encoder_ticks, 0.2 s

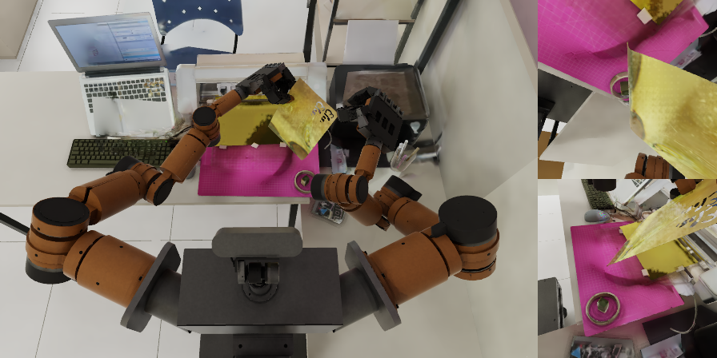R joints 150 -98 -116 -101 120 -101 -111, 481 -265 413, 40 65 -64, -57 73 38, 63, tips -96 -71 152, -111 -135 154, -88 -154 152, -37 -90 43, -19 -109 34. L joints -139 -97 -89 46 -89 -20 -135, 570 -104 349, -54 -64 -55, 84 -36 -41, 0, tips -101 89 132, -83 94 132, -43 79 106, -36 90 44, -18 109 35. Camera -223 -21 1391, 43 0 -90, -1 -100 -1
3749,927,726,903,3411,901,787,63,-96,-71,152,-111,-135,154,-88,-154,152,-37,-90,43,-19,-109,34,467,941,1031,2566,1038,1826,508,0,-101,89,132,-83,94,132,-43,79,106,-36,90,44,-18,109,35

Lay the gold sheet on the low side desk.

3741,916,693,966,3400,906,848,61,-96,-71,152,-111,-134,154,-88,-154,152,-38,-91,42,-19,-109,34,467,941,1031,2566,1038,1826,508,0,-101,88,133,-84,94,132,-44,80,106,-37,90,43,-18,109,35
